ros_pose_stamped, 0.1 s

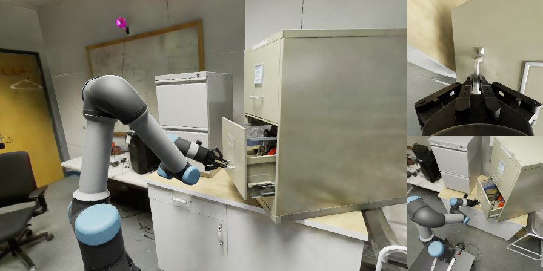R 552 -139 227, 58 -66 -48, 32 -36 88, 12. Camera -253 -555 592, 81 53 -24, 54 -84 -5
pose: {position: {x: 0.5518, y: -0.1388, z: 0.2269}, orientation: {x: 0.805, y: 0.302, z: 0.179, w: 0.479}}
gripper: {position: 0.0118}

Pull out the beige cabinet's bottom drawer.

pose: {position: {x: 0.5404, y: -0.1260, z: 0.2278}, orientation: {x: 0.804, y: 0.301, z: 0.180, w: 0.479}}
gripper: {position: 0.0000}
